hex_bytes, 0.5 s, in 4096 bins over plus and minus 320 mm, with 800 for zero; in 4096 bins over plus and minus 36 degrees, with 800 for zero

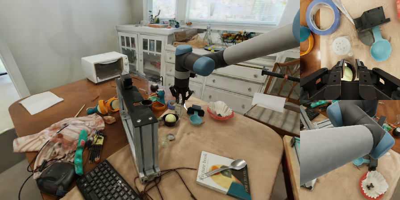R 164 453 737, 4 100 6, 83 0 -55, 22. Camera 579, -1 51 86, 100 2 0

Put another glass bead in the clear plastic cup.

7F37FF8B8800800800BCA
